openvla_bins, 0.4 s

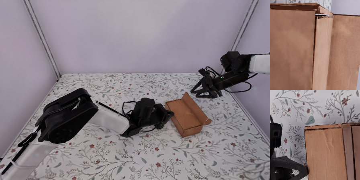R 278 15 651, -69 41 60, 72 42 55, 46. L 173 111 674, 86 -10 50, 21 -82 -53, 0. Camera 578, -2 -77 -64

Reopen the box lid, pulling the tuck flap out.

131 134 137 142 153 91 121 128 128 128 128 128 128 0
